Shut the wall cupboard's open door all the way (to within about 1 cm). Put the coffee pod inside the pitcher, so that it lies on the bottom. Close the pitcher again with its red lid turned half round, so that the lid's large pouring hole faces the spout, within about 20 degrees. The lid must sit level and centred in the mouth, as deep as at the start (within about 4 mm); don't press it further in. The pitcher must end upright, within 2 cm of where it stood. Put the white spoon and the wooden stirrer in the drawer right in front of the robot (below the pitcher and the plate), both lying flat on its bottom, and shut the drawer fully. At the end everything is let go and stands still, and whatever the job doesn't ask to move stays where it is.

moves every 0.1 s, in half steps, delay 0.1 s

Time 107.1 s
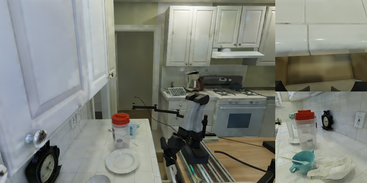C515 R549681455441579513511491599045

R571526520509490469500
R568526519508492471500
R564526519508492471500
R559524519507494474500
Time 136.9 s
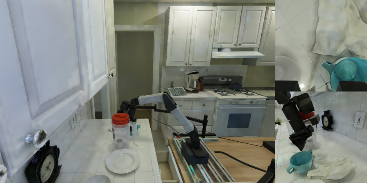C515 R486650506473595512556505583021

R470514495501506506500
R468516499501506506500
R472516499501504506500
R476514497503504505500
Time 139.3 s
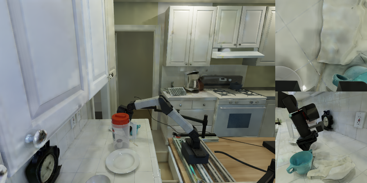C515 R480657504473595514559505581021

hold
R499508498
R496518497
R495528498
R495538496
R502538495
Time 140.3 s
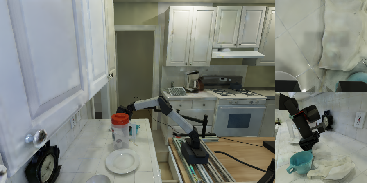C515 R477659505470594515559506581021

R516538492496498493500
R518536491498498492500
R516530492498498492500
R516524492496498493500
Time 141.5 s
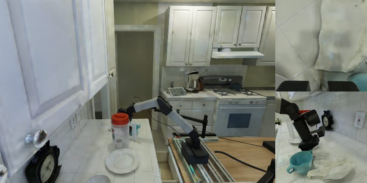C515 R479664505472595516559504581004

R503506489
R503506487495498498500
R503506487495498498500
R503506487495498498500
R505496488496498500507
R509484486495498503500
R515480486
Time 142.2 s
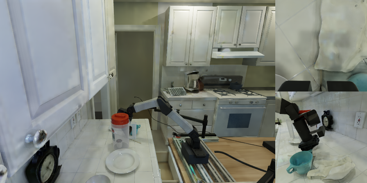C515 R479664505472595516559503581002

R519474484
R532468479
R544462475494498496500
R553452477495498494500
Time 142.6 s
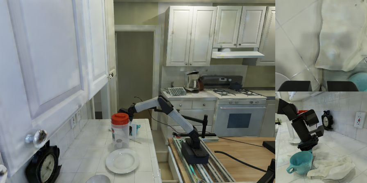C515 R480664504469594515558506581002

R554442483498500492500
R552424496502502495500
R548406507
R541384519505502502500
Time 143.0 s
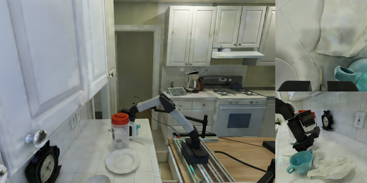C515 R486663500474596510557506582002

R534366527508502507500
R533362530509502509500
R530362536510502511500
R519382537510504511500
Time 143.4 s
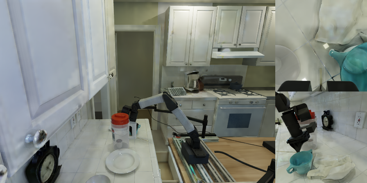C515 R492655499477597508557506582002

R508400534513502511500
R504418529513502511500
R504424525513502511500
R500424527513502511500
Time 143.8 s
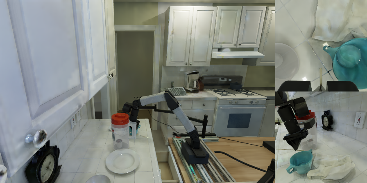C515 R493651500478597508558506581002

R500424527513502511500
R497428524511502512500
R496444522511502512500
R500470518507502505500
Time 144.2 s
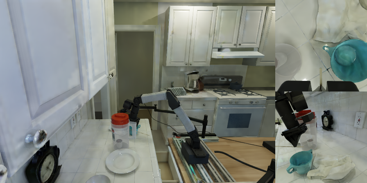C515 R493643502473596510557507582002

R503498510
R502514504
R504518500
R502518499
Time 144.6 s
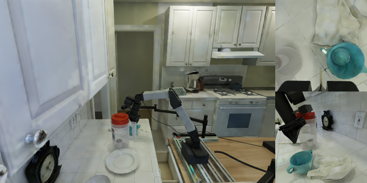C515 R493639503471595513558506581002

R499518498
R499518498
R499516498
R499516498
R499514498
R499510498
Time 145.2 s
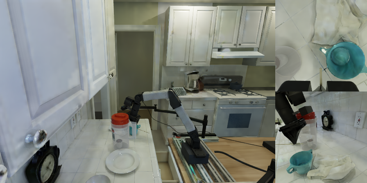C515 R493640503472595513558506581002

hold
hold
hold
R508496503504486503500
R518492504507474505500
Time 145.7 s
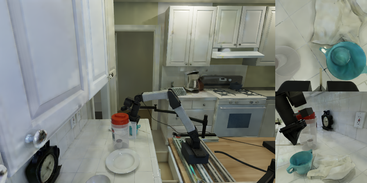C515 R493641503473595513557505582002

R530488507508466507500
R538470508508464512500
R530446510510462520500
R521436505511460526500
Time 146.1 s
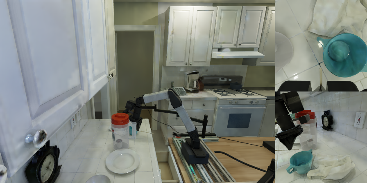C515 R501646504478597511546500589002

R519444484512454528500
R520458465513450525500
R521468449514446522500
R516472435512442523500
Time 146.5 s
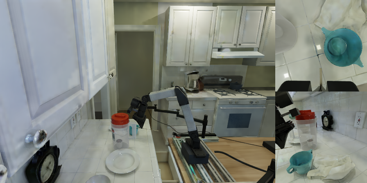C515 R508641502471595511528497596002

R514472427513442525500
R515472429513442525500
R517472433513444525500
R517472433510444524500
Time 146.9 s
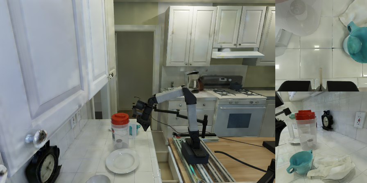C515 R515641491466594507500492600002

R517474433510444524500
R519476432509444522500
R519482432510444524500
R521488431510444524500
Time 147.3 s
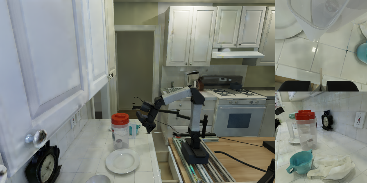C515 R520640481460592502473486595002

R522496433511444526500
R521502435509444527500
R520510438509446527500
R521516440507446528500
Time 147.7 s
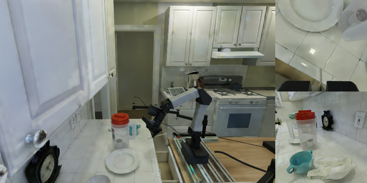C515 R528643471456590496449479583002

R523522439508446529500
R525526440507446530500
R523526441507448530500
R522526442506448529500
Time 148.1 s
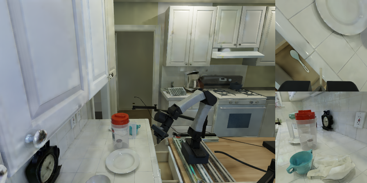C515 R536650462453588488430471565002

R521526440506448529500
R522526442506450529500
R523526439504450529500
R520524438503450532500
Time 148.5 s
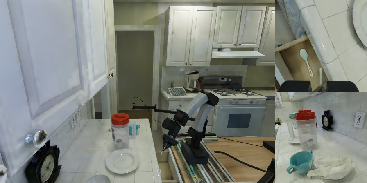C515 R544658453453586479416465542002

R504526446500458531500
R490526454498466530500
R472526467496478527500
R467530474494482523500
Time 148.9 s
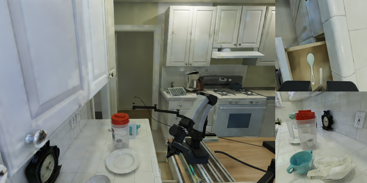C515 R549665447453583471412458522002

R460530483495488521500
R457528486492492520500
R452524489491494518500
R452522489489496519500
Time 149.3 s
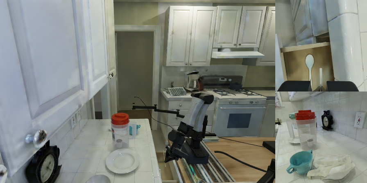C515 R546674446452583471412455516002

R453522488489494517500
R455522487489494517500
R458522488489494517500
R459520485489496519500
